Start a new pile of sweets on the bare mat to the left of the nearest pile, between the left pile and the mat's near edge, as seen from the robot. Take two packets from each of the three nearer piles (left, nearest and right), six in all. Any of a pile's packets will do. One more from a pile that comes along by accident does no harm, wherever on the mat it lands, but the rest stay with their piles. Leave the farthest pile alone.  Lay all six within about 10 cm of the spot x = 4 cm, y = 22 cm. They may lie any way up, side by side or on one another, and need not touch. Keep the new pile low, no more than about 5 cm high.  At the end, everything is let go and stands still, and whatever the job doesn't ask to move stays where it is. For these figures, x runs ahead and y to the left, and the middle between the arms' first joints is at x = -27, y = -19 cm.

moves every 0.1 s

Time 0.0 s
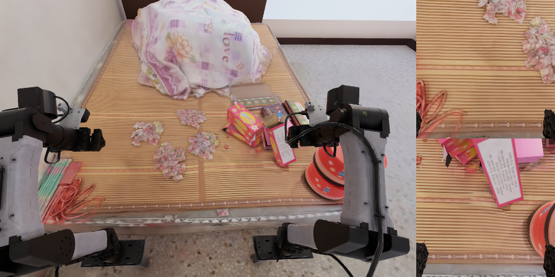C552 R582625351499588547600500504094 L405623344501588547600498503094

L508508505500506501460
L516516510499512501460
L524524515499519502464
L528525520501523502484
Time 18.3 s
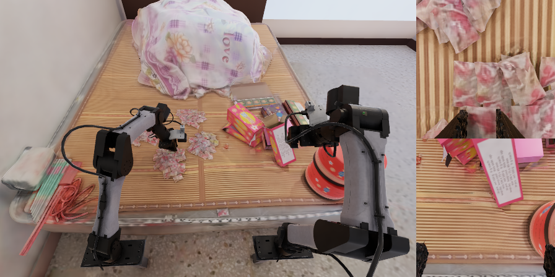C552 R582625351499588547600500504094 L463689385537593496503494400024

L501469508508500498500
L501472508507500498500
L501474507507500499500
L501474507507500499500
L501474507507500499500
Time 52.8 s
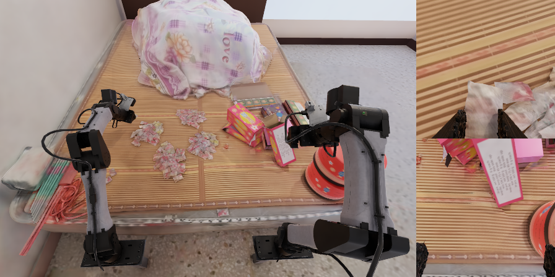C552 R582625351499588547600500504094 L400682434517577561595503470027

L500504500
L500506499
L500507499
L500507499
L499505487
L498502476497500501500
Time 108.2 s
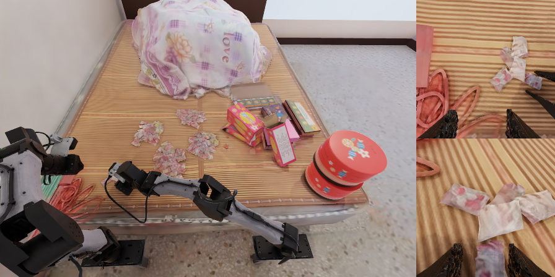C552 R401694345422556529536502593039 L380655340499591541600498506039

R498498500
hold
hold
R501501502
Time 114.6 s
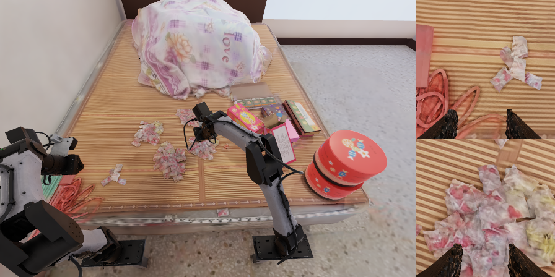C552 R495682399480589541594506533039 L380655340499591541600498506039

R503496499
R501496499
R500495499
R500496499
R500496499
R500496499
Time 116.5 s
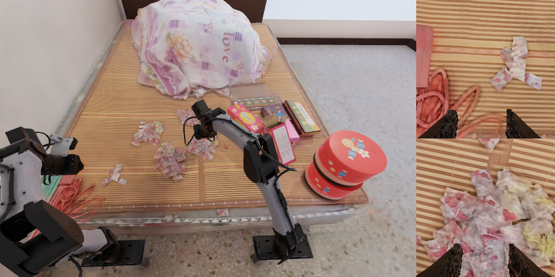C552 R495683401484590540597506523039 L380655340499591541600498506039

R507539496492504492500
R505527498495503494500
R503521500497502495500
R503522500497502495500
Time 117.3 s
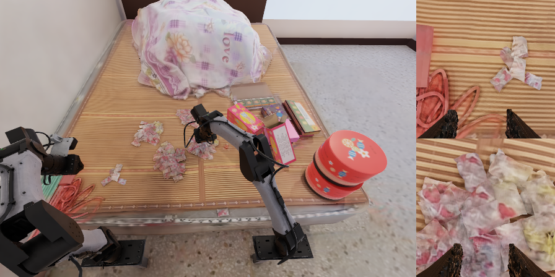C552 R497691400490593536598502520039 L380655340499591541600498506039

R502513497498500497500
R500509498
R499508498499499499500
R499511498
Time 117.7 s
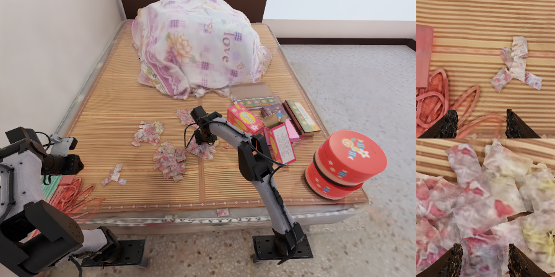C552 R498693400492594534598501520039 L380655340499591541600498506039

R499511498
R498509498
R498506498499499499495
R498506498499499500495
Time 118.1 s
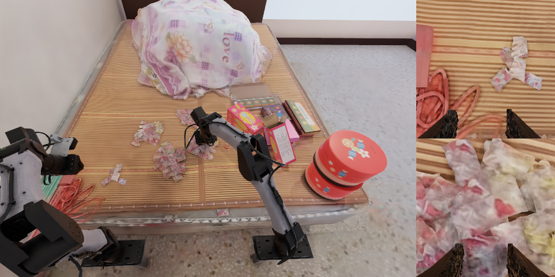C552 R498694400493594534598500520036 L380655340499591541600498506039

R498505498499499500495
R498504498499499500495
R498504498499499500495
R498504498499499500495
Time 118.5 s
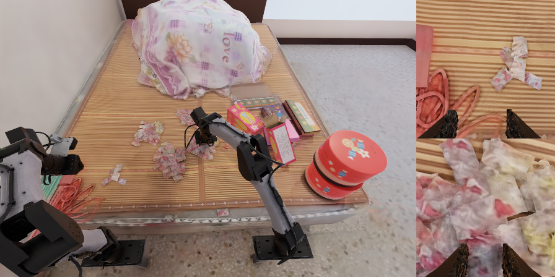C552 R498694400493594534598500520029 L380655340499591541600498506039

R497504498499499500495
R498504498499499500495
R498503499499499500495
R499503499499499500495
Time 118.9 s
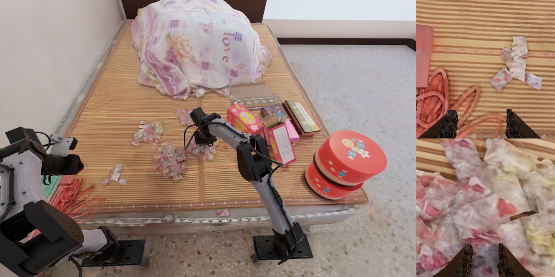C552 R497695400493594534598500520023 L380655340499591541600498506039

R499502499499500500495
R500502499499500500495
R500502499499500500495
R500497499500500501508
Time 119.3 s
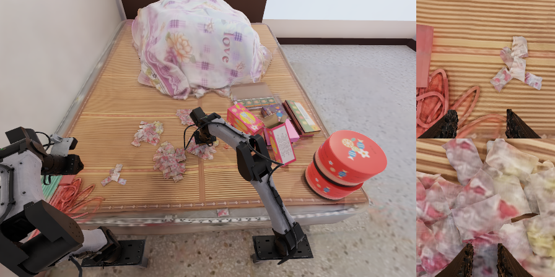C552 R497695400493594534598500520022 L380655340499591541600498506039

R500493499
R499485500502500502500
R499477501504500503500
R498467502505500504500
R498458503507500505500
R498453503508500506500
R497447503509500506500
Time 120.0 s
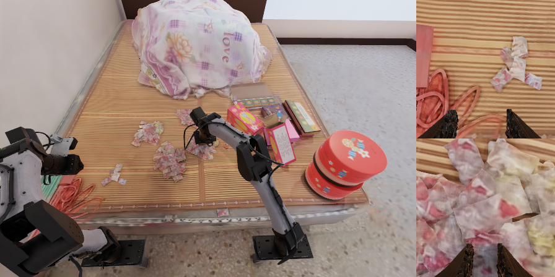C552 R497694400492594534598501520022 L380655340499591541600498506039

R498446504509500506500
R498448504509500506500
R498453504508500505500
R499457503507500505500
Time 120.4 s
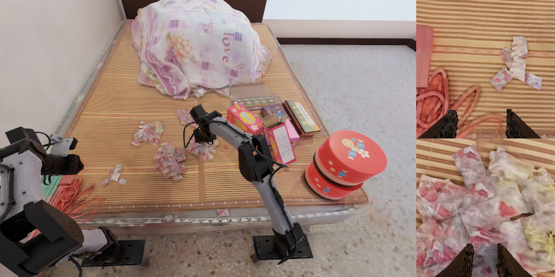C552 R497691400491593536598502520022 L380655340499591541600498506039

R499459503507500505500
R499459503507500505500
R499459503507500505500
R499459504507500505500
R500462503507500504500
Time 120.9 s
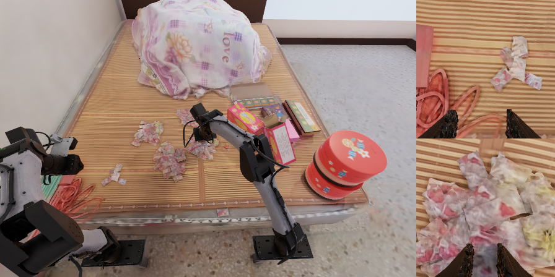C552 R496686401489592538598503521022 L380655340499591541600498506039

R500471503505501503500
R501483502503501502500
R501496501
R501502501
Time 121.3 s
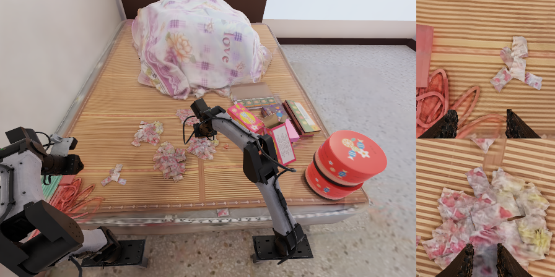C552 R496680401487590541598505521022 L380655340499591541600498506039

R501503501
R501502501
R501502501
R501502501
R501502501
R501502500
R501502500
R500502500
R500502500
R500502500
R501502500
R501502500
R501502500
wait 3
R489500496503497500500
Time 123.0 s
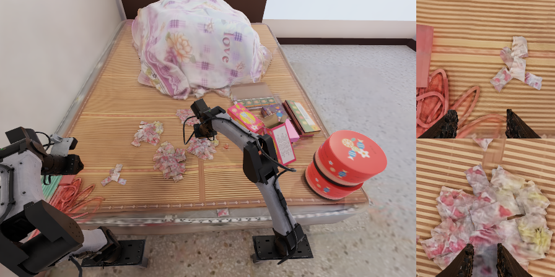C552 R496681401487590541598505521022 L380655340499591541600498506039

R478501490504494500500
R466498485507490501500
R455489483511487503500
R453483484513486505500
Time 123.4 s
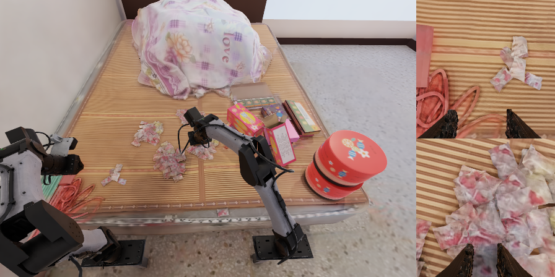C552 R488687393485591540596503528022 L380655340499591541600498506039

R453477488515486506500
R454475491515486506500
R453477492515486506500
R465479495513489505500
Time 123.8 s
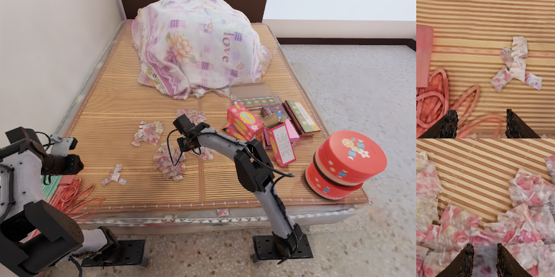C552 R475685387476586545591504541022 L380655340499591541600498506039

R464481493512489505500
R463480492513488506500
R456478490514487507500
R463479491512489506500
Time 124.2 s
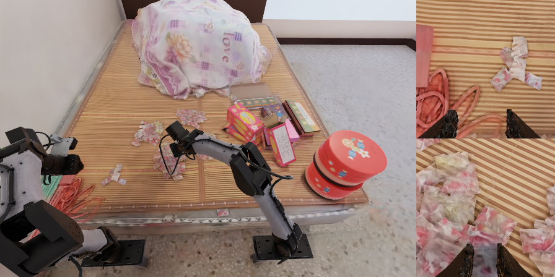C552 R465686382469582547587504550022 L380655340499591541600498506039

R460478490512488506500
R460480491512488507500
R456482489513487507500
R464486491511489506500
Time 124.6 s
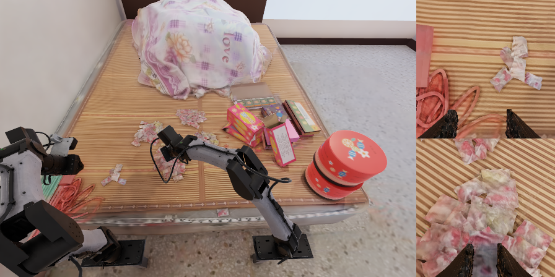C552 R454682378460577550581504559022 L380655340499591541600498506039

R462489488510488506500
R460493487510488506500
R455495485510486506500
R462499488508488505500
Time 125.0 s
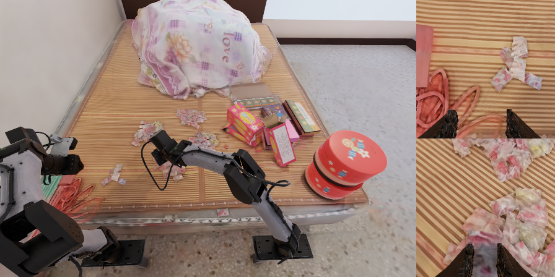C552 R445679373451571551574504567022 L380655340499591541600498506039

R459503487508487505500
R455505487508487506500
R449504485508485508500
R455500486507487507500
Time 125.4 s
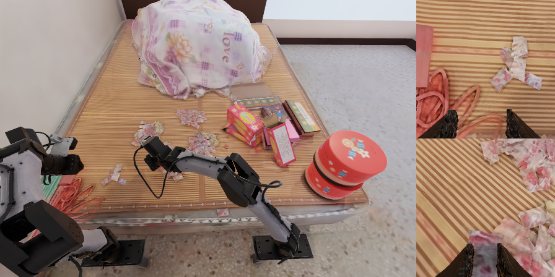C552 R436681368445567549568502573022 L380655340499591541600498506039

R453497484508486508500
R451494484508485509500
R446495483508484511500
R455498485507487509500
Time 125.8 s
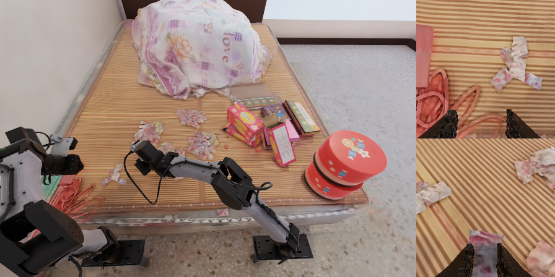C552 R424680363436561546560502580022 L380655340499591541600498506039

R455501482506486508500
R453502481507485508500
R447502479507484510500
R458503482506486508500
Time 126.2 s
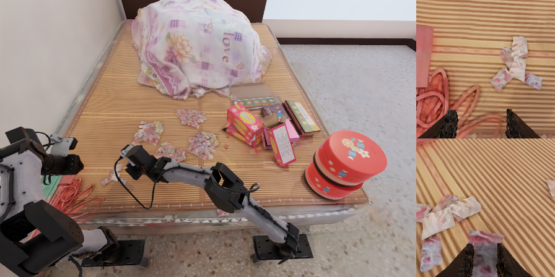C552 R413681358428556542551502586022 L380655340499591541600498506039

R464512482504487506500
R470517485504489504500
R471518488504490504500
R475519488503490504500
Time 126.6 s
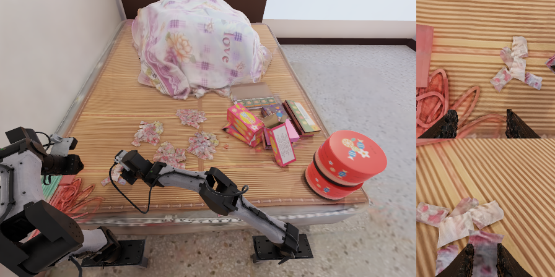C552 R407686354425554537546502589022 L380655340499591541600498506039

R478516488503491503500
R482512490502492503500
R485509492502494503500
R488510493502494502500
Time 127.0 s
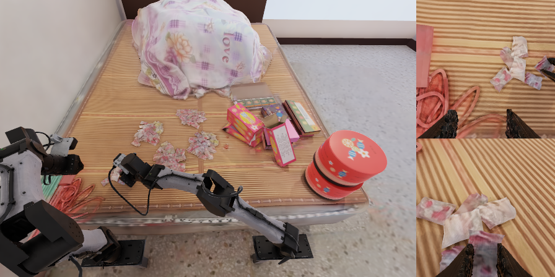C552 R405689353424554535543502590022 L380655340499591541600498506039

R489513493502495502500
R489515493502495501500
R490516493502495501500
R490514494502495502500
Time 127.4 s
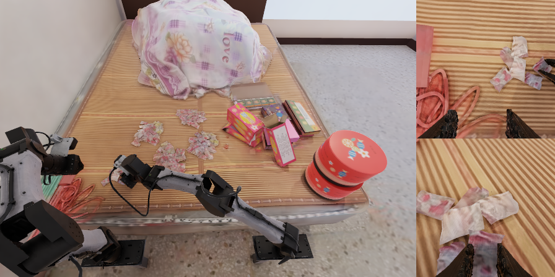C552 R405692353424555535543502590022 L380655340499591541600498506039

R490510494502495502518
R489507494502495502518
R489508494502495502510
R490507494502495502500
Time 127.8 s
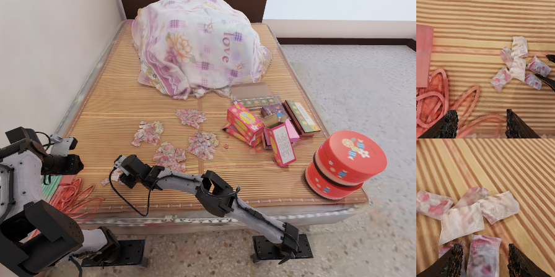C552 R405692353424555535543502590039 L380655340499591541600498506039

R490508494502495502500
R492506494502495502500
R493502496501497502500
R495496498501498502500
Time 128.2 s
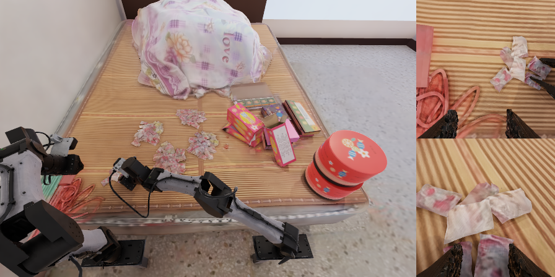C552 R403695351423554532539502592039 L380655340499591541600498506039

R497496500
R499498501
hold
hold
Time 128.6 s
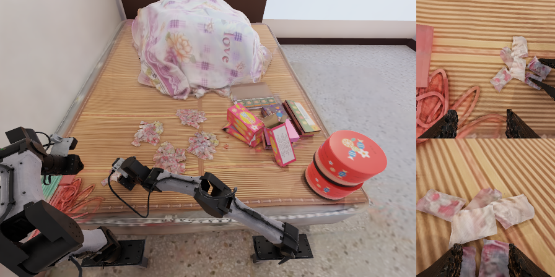C552 R402694351422553532538501592039 L380655340499591541600498506039

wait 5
R500488501501500502500
R499477501502500503500
R509459496
R520442492501500501500
R531436487499500498500
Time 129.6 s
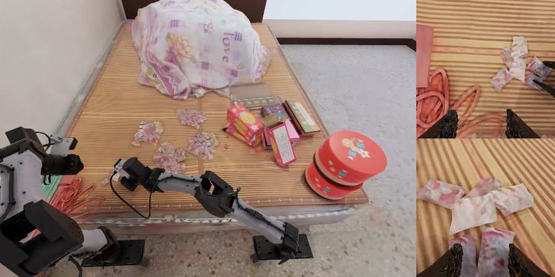C552 R406693350423556531538501592039 L380655340499591541600498506039

R535429485499500497500
R539437483498500495500
R533457486498500494500
R537475485496500491500
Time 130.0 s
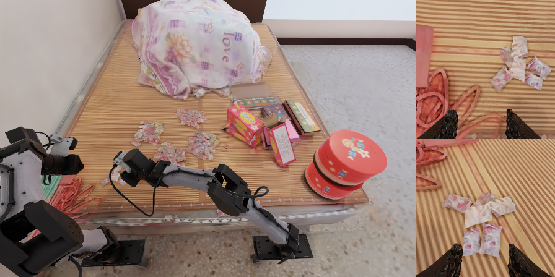C552 R413676346424556531538501592039 L380655340499591541600498506039

R539486484495500489500
R542489482495500487500
R538481484496500490500
R531475487497500493500
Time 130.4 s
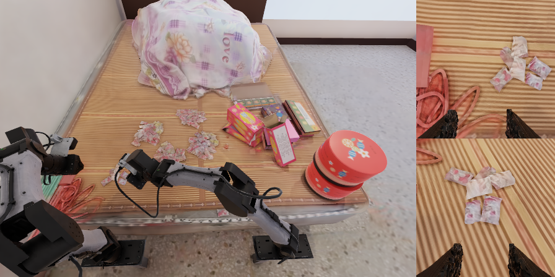C552 R422676343430565528539501592039 L380655340499591541600498506039

R528476488498500494500
R526480489498500494500
R526485489498500494500
R525485490498500494500
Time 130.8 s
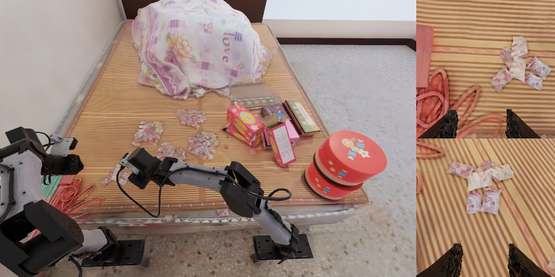C552 R426674341432568527539501592039 L380655340499591541600498506039

R524484490498500495500
R523482491499500496500
R523481490499500496500
R521481492499500497500
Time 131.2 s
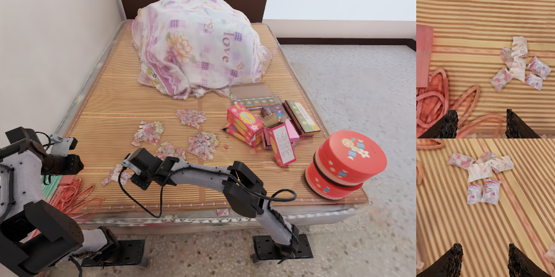C552 R428674340434571527539501592039 L380655340499591541600498506039

R518482493
R516484493
R516486494
R515486494
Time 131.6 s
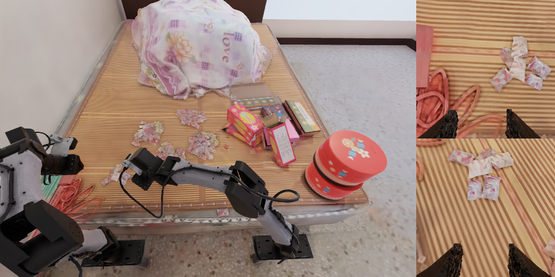C552 R430673339436572526539501592039 L380655340499591541600498506039

R512484495
R506485498
R504491499
R502500500
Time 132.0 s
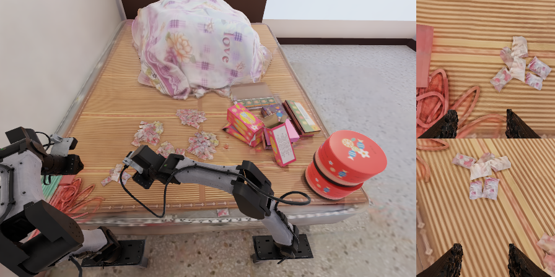C552 R432668339435571526539501592039 L380655340499591541600498506039

R501505500
R501505500
R500504501
R499503501
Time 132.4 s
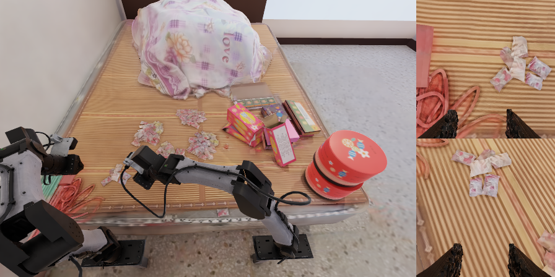C552 R433669338436572526539501592039 L380655340499591541600498506039

R499502501
R499502501
R499502501
R499502501
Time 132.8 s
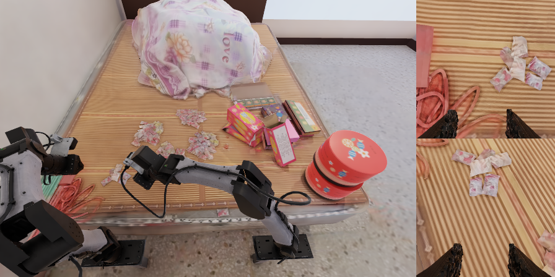C552 R433669338436572526539501592039 L380655340499591541600498506039

R499502501
R499501501
R499501501
R499501501
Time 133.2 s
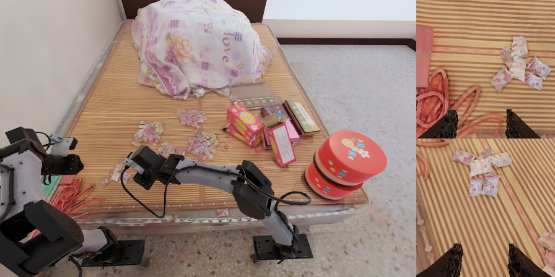C552 R433669338436572526539501592039 L380655340499591541600498506039

R499501500
hold
hold
R499501500
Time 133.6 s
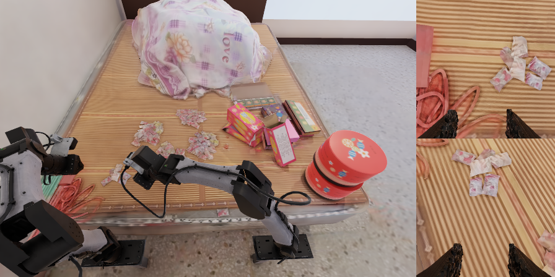C552 R433669338436572526539501592039 L380655340499591541600498506039

R499501501
done
